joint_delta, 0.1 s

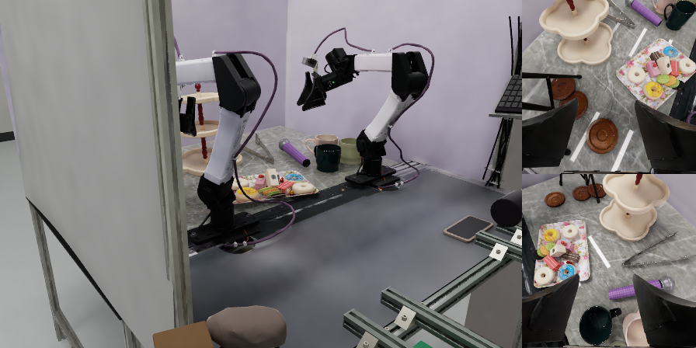R joints -9 57 50 -38 -61 -39, 252 -208 245, 48 81 -35, 86 -51 0, 87. L joints 26 72 64 -74 67 82, 251 277 236, 46 -80 -39, -87 -49 -1, 87. Camera -881 879 583, 73 -58 -36, -62 -78 0

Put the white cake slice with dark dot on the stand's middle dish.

R498502503495489496500 L498505515472527515500
